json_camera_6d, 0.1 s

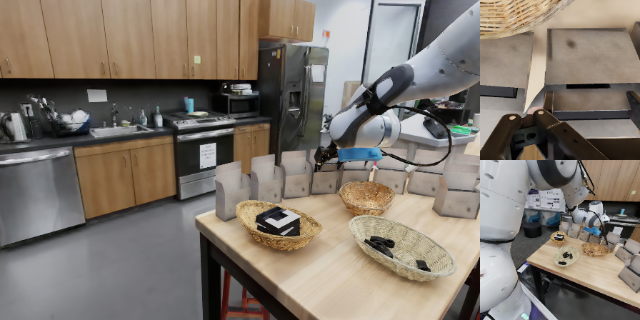R 322 27 966, -13 66 74, -98 2 -19, 73. Camera 423, 1 -95 -31
{"arm": {"position": [0.322, 0.027, 0.966], "rotation": [0.140, 0.751, -0.645, -0.981, 0.017, -0.193], "gripper": 0.073}}

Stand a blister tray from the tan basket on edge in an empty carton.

{"arm": {"position": [0.320, 0.029, 0.961], "rotation": [0.138, 0.748, -0.649, -0.980, 0.008, -0.199], "gripper": 0.062}}
